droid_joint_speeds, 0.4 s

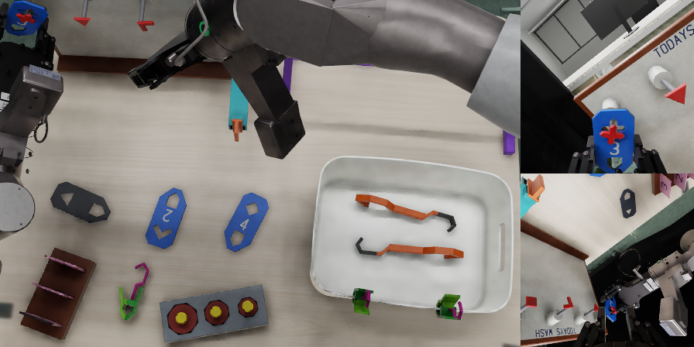R joints 90 12 -98 -77 -63 -48 9, 439 159 304, 10 60 -79, -77 55 32, 25. L joints 8 32 12 -89 5 -4 18, 536 352 218, 100 3 -2, 1 -81 -58, 44. Camera 124 9 975, 28 2 -96, 7 -100 0

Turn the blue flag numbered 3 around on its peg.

[0.00, 0.00, 0.00, 0.00, 0.00, 0.00, 0.00, 0.63, 0.01, -0.16, -0.11, 0.00, -0.48, -0.17, -0.19, 0.54]
